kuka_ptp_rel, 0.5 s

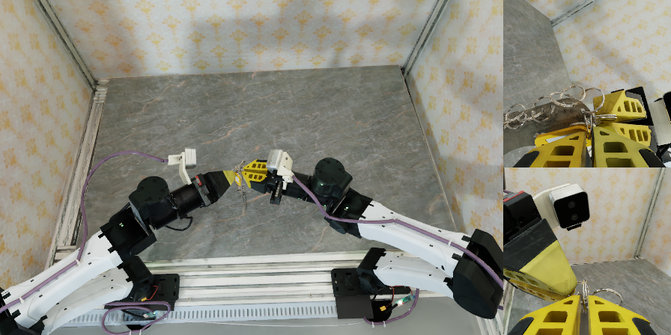R joints 49 60 33 27 -23 -6, 191 10 295, 32 95 1, 94 -32 11, 3. L joints -47 42 33 2 7 -62, 185 49 290, 53 -84 -12, -33 -34 88, 3. Camera -170 -3 975, 48 0 -88, -3 -100 -2

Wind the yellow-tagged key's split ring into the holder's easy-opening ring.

R: PTP_REL {A1 0.42, A2 -0.13, A3 -0.26, A4 0.26, A5 0.51, A6 0.12}
R: GRIP(0.0)
L: PTP_REL {A1 -0.61, A2 -0.11, A3 -0.40, A4 0.02, A5 -0.38, A6 0.22}
L: GRIP(0.0)
